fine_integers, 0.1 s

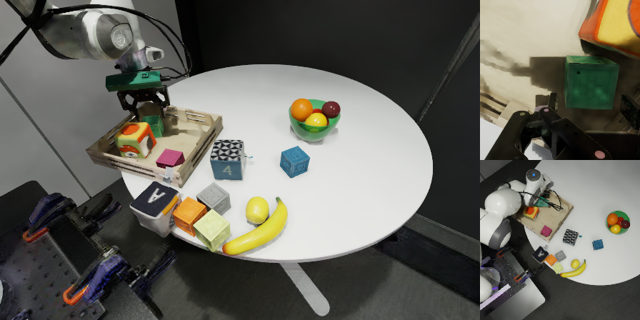R 539 224 57, 0 1 -100, -74 68 1, 77. Camera 207 -415 478, 56 46 -69, 61 -79 -3
53871,22354,5668,12657,-28747,-166,7686

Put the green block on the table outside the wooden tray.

54034,22243,4823,12320,-28900,-83,7753
